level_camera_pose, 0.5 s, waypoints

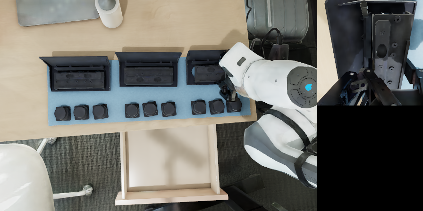R 205 747 149, -17 95 26, 4 27 -96, 48. Camera 793, 4 100 7, 100 -4 0
R551687287483595526504527404048

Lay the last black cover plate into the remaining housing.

R551688287482594528503528404009
